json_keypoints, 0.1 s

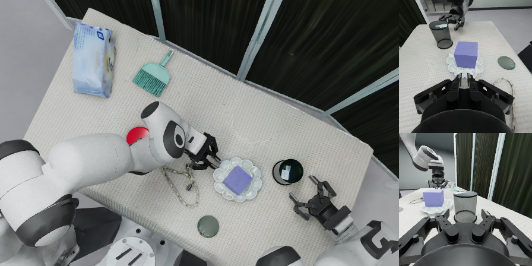R 547 -419 61, 39 91 -12, 92 -40 0, 85. L 481 -121 72, -7 -70 -71, -99 10 0, 16. Camera 342 -133 1271, 17 9 -98, 46 -89 0
{"right": {"points": [499.4, -528.7, 75.3, 498.5, -398.6, 60.3, 594.8, -440.2, 60.8]}, "left": {"points": [489.3, -36.6, 156.9, 463.0, -119.1, 71.9, 498.3, -122.8, 72.0]}}

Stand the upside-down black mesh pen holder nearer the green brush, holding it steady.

{"right": {"points": [501.9, -523.1, 74.0, 501.2, -393.0, 59.1, 597.5, -434.7, 59.6]}, "left": {"points": [489.2, -44.0, 151.8, 462.7, -126.6, 67.0, 498.2, -130.3, 66.9]}}
